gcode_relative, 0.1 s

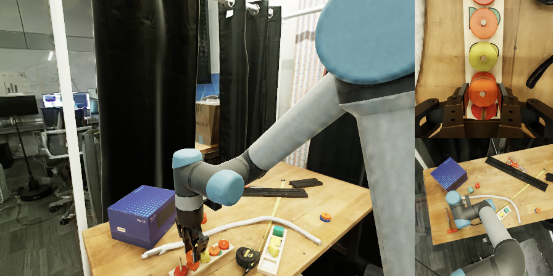R 483 144 62, 0 0 -100, -100 8 0, 33. Camera 53 473 536, 71 -66 -25, -69 -73 -3

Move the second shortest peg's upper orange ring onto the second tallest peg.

G91 G1 X-0.1 Y-0.4 Z-2.1 A0.0 B0.0 C0.0 S0.4
